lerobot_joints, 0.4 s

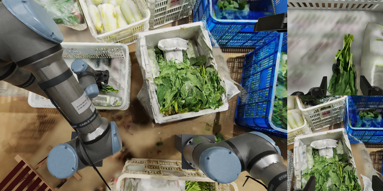R joints -72 -54 -112 -77 83 15, 382 -324 792, 47 2 -88, 2 -100 -1, 87. L joints -64 -142 -137 2 86 115, 378 280 140, -7 -12 -99, -100 0 7, 55. Camera 150 -14 1129, 16 2 -99, 2 -100 -1
{"right_j1.pos": -71.7, "right_j2.pos": -54.5, "right_j3.pos": -111.6, "right_j4.pos": -76.6, "right_j5.pos": 82.5, "right_j6.pos": 15.3, "right_grip.pos": 100, "left_j1.pos": -64.4, "left_j2.pos": -141.9, "left_j3.pos": -136.9, "left_j4.pos": 2.4, "left_j5.pos": 85.5, "left_j6.pos": 115.1, "left_grip.pos": 63}

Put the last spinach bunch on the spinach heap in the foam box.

{"right_j1.pos": -71.7, "right_j2.pos": -54.5, "right_j3.pos": -111.6, "right_j4.pos": -76.6, "right_j5.pos": 82.5, "right_j6.pos": 15.3, "right_grip.pos": 100, "left_j1.pos": -65.6, "left_j2.pos": -152.2, "left_j3.pos": -133.5, "left_j4.pos": 9.1, "left_j5.pos": 85.5, "left_j6.pos": 113.9, "left_grip.pos": 63}
